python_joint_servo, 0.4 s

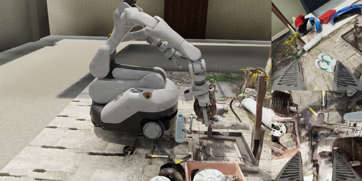R joints 46 -58 -139 -54 -82 41 -31, 531 -504 343, 22 18 -96, -9 98 16, 103. L joints 109 23 -10 -166 9 57 -7, 355 285 465, 80 3 -60, -28 -87 -41, 119. Base. Camera 435 -2029 1056, -19 92 -34, 98 20 0
right.servo_j([0.801, -1.016, -2.424, -0.935, -1.428, 0.718, -0.533])
right.gripper.move(0.103)
left.servo_j([1.905, 0.397, -0.182, -2.904, 0.159, 0.987, -0.129])
left.gripper.move(0.119)
base.move(0.000, 0.000, 0.000)

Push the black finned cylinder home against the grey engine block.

right.servo_j([0.826, -1.032, -2.418, -0.984, -1.411, 0.729, -0.509])
right.gripper.move(0.105)
left.gripper.move(0.120)
